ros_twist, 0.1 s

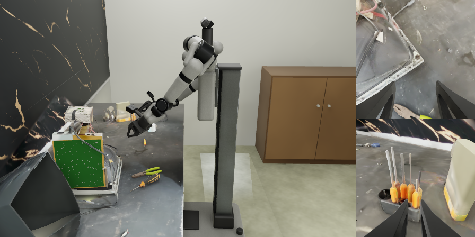R 461 -317 93, 84 51 -15, 52 -85 1, 14. L 392 362 203, 64 -32 -70, -45 -89 0, 49. Base. Camera 92 1887 842, 5 -94 -34, -100 -5 0

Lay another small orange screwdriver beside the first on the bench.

right_twist: {linear: {x: 0.027, y: 0.005, z: -0.007}, angular: {x: 0.05, y: 0.00, z: -0.02}}
right_gripper: {position: 0.015}
left_twist: {linear: {x: 0.000, y: 0.000, z: 0.000}, angular: {x: 0.00, y: 0.00, z: 0.00}}
left_gripper: {position: 0.050}
cmd_vel: {linear: {x: 0.000, y: 0.000}, angular: {z: 0.00}}
